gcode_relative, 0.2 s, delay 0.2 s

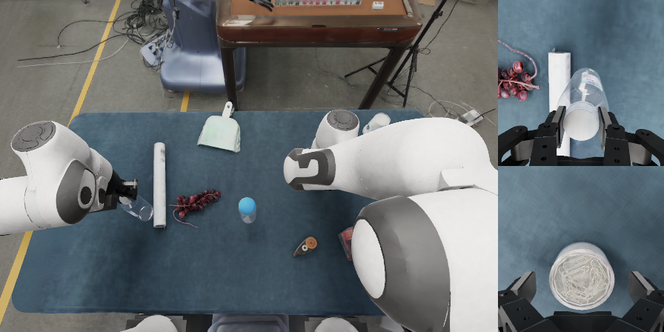R 484 -229 42, 0 0 -100, -82 -57 0, 85. L 367 329 179, 1 0 -100, -16 99 0, 30. Camera 136 -37 870, 43 3 -90, 1 -100 -3

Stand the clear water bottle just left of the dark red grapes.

T1 G91 G1 X-0.2 Y-0.1 Z-5.9 A0.8 B0.3 C0.5 S85.0
T2 G91 G1 X0.4 Y0.2 Z-0.3 A0.0 B0.0 C0.0 S0.1
